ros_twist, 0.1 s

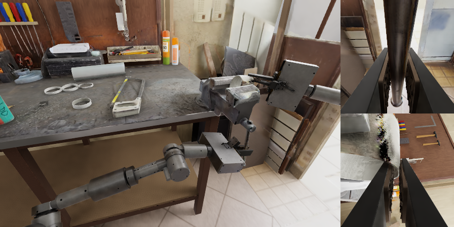R 635 -293 150, 50 86 8, 4 -12 99, 5. L 509 -284 -85, 25 -94 -24, -97 -26 -2, 11. Base. Head 0 31. Camera 76 -2 342, 85 0 -53, 0 -100 0

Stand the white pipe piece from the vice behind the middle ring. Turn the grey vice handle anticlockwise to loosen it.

right_twist: {linear: {x: -0.001, y: 0.002, z: 0.003}, angular: {x: 0.00, y: 0.00, z: 0.00}}
right_gripper: {position: 0.000}
left_twist: {linear: {x: 0.013, y: -0.049, z: 0.016}, angular: {x: -0.42, y: -0.11, z: 0.00}}
left_gripper: {position: 0.000}
cmd_vel: {linear: {x: 0.000, y: 0.000}, angular: {z: 0.00}}
head: {pan: 0.00, tilt: 0.00}
